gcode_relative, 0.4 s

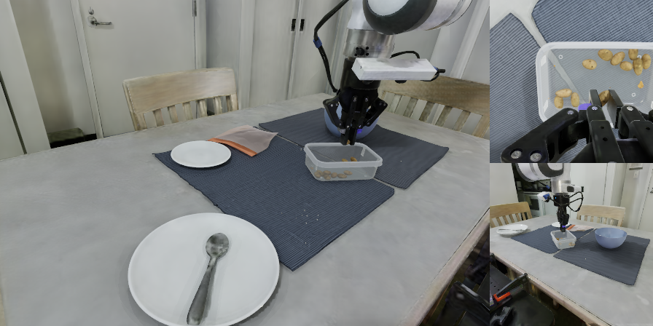R 488 -56 84, -2 -1 -100, 53 85 -2, 14. Camera 194 504 324, 66 -59 -47, -65 -76 5

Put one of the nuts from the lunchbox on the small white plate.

G91 G1 X0.0 Y0.0 Z1.0 A0.0 B0.0 C0.0 S0.3
